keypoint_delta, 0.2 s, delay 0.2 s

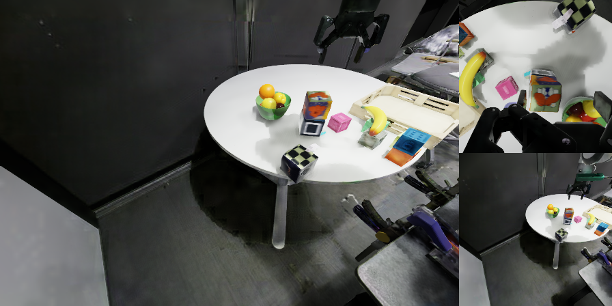R 282 197 512, -4 100 -4, -99 -4 10, 88. Camera 487, -6 71 70, 100 8 0

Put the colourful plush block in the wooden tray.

R503537541507497499510504519
